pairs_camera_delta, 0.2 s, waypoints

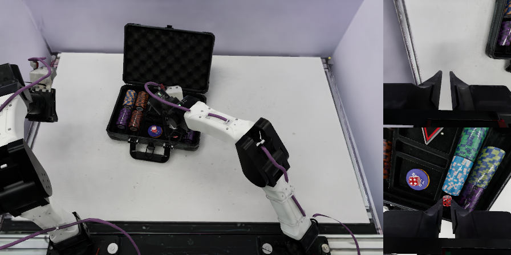R -56 15 1048, -11 3 99, 98 -15 11, 16. L -437 -35 963, 6 -3 100, 99 9 -6, 19. Camera 954, 1 -52 -85

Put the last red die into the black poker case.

R: position x=+2 y=+0 z=+2 grip=+15 | L: position x=+38 y=+17 z=+1 rotation rx=+5.9 ry=+0.7 rz=-0.1 grip=-19
